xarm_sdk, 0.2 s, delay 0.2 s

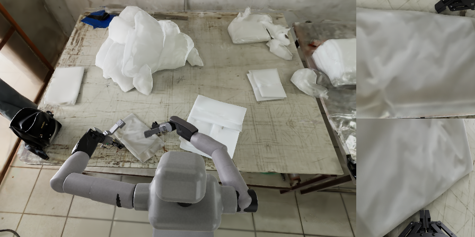R 510 236 16, 28 61 -74, 77 32 55, 0. L 376 423 9, 15 -34 -93, -65 -74 17, 0. Camera -103 11 1253, 49 3 -87, 4 -100 -1
right.set_servo_cartesian([509.5, 236.1, 16.2, 143.6, -22.4, 128.2])
right.set_gripper_position(0)
left.set_servo_cartesian([376.1, 423.5, 9.0, 169.7, -19.6, -37.9])
left.set_gripper_position(0)

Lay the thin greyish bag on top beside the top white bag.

right.set_servo_cartesian([502.2, 227.8, 72.3, 143.7, -22.8, 128.9])
left.set_servo_cartesian([378.8, 403.7, 66.9, 170.1, -19.5, -37.7])
